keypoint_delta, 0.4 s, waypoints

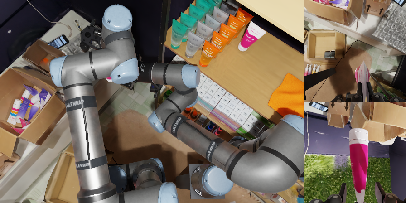R -133 895 415, -91 35 23, -24 2 -97, 47. L -154 862 421, -23 97 4, 25 2 97, 10. Camera 1463, 1 95 31, 100 -1 0

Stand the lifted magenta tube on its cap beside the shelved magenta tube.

R470513508491501462510500539 L500500500497500491502500509
